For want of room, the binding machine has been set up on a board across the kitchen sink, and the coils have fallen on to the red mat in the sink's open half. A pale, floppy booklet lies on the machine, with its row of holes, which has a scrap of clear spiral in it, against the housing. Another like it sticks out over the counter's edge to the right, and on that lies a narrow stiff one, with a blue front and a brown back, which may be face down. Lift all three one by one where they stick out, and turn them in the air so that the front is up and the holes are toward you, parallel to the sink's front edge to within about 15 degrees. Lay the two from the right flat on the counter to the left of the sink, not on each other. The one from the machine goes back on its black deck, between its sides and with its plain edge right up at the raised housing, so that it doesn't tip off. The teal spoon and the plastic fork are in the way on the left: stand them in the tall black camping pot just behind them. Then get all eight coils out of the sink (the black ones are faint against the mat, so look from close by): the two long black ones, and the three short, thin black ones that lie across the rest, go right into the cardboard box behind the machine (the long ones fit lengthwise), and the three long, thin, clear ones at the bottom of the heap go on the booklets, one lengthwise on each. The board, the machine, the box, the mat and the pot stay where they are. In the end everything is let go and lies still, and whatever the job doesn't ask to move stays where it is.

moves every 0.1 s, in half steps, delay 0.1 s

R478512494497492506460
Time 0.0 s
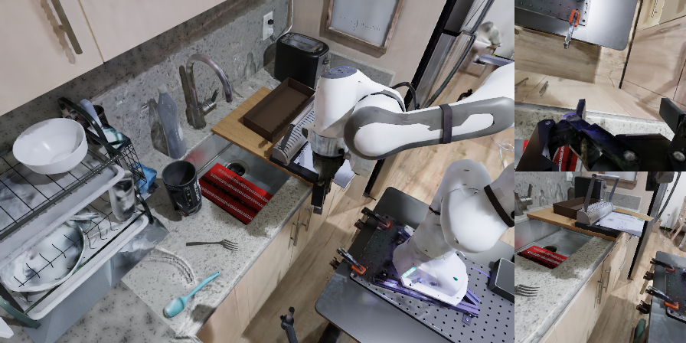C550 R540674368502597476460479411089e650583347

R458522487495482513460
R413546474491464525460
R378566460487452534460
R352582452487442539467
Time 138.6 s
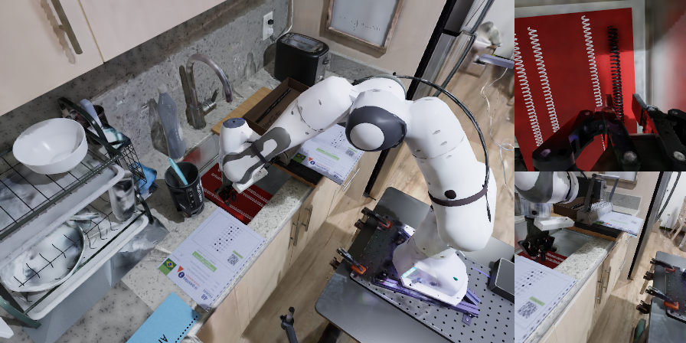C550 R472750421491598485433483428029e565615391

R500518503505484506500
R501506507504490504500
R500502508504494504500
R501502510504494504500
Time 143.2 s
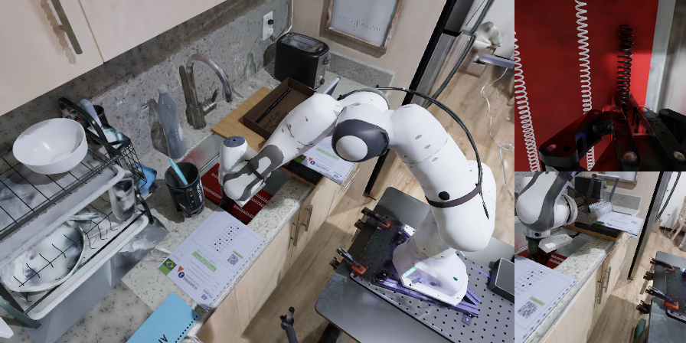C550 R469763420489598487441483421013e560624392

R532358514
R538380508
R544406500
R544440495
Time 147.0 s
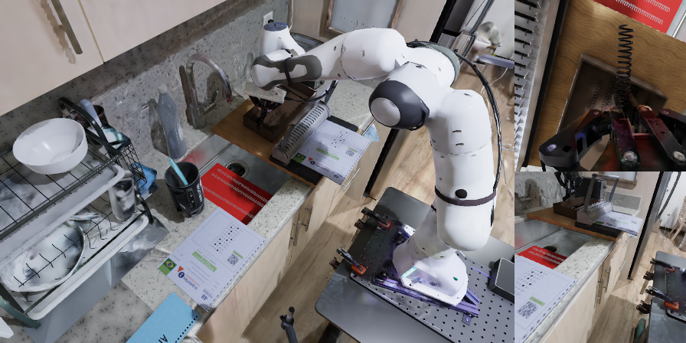C550 R506698492493600506406492533013e581602395

R515566628493556498490
R505584591496540498490
R495592551497524497490
R492592527499516496490
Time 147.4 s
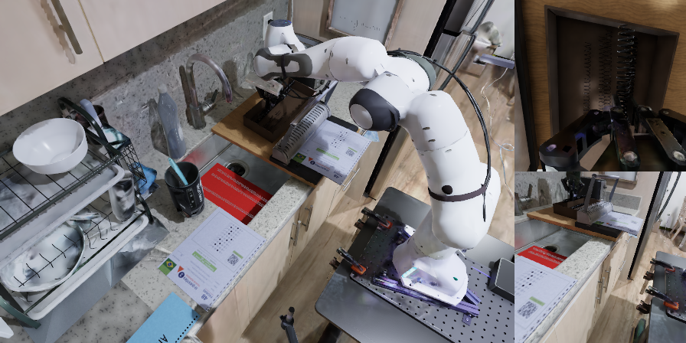C550 R511708509493600503417492555013e577614406

R492572521501512499490
R494554520503510500490
R495530518503510500516
R498512515503510500516
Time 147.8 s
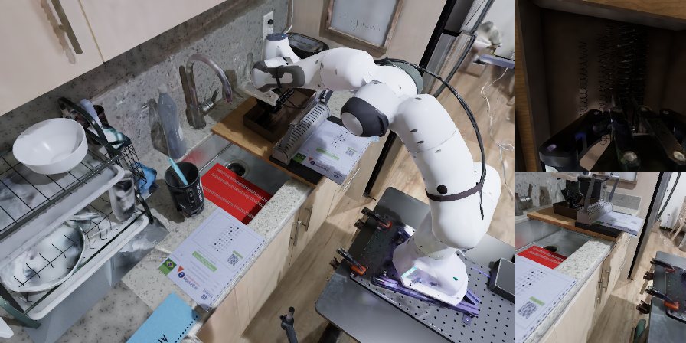C550 R510719510495600503418495556013e574621409

R498502515503510503516
R501504513501510501507
R501506513501510501500
R501506513501510501500
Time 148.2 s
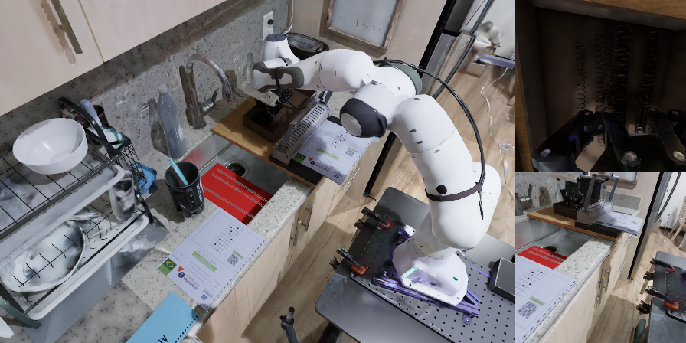C550 R509719510495600503418494557029e574622409

R501504513501508501500
R501504510
R501502507
R501502504
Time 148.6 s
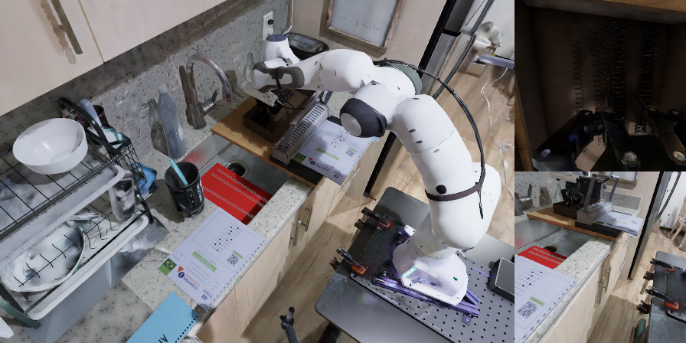C550 R510720511494600504420493560029e574622410

hold
hold
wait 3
R501478499
R503452497
